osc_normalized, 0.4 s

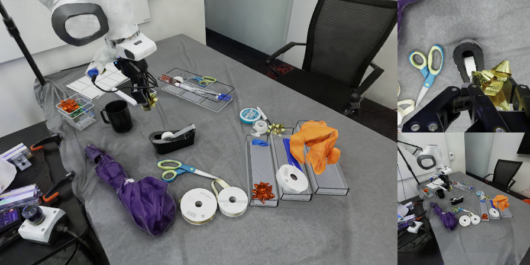R 484 -118 182, 7 -5 -100, 53 85 -1, 33. Camera 285 -726 614, 39 63 -68, 82 -57 -6

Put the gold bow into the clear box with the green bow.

[-0.142, 0.255, 0.008, -0.003, -0.007, 0.023, 1.00]
